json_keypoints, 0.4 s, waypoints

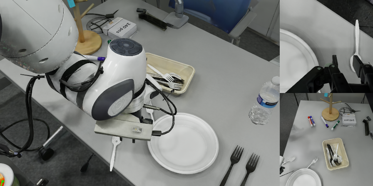R 453 2 98, -1 2 -100, -51 86 2, 33. Camera 107 -338 841, 50 43 -75, 65 -76 0
{"arm": {"points": [454.4, -0.3, 217.8, 466.4, -21.1, 97.3, 439.2, 24.7, 98.4]}}

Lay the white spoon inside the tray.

{"arm": {"points": [438.1, 45.5, 213.3, 452.2, 23.4, 93.2, 423.4, 67.9, 93.3]}}
